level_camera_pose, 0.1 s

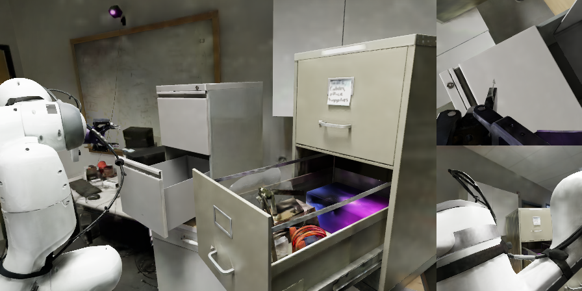R -412 193 1025, 90 18 39, -32 88 35, 83. Camera 674, -1 23 97, 100 4 0
R397548506590518539468588535083

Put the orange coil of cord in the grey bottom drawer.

R402542509585546525448574542083
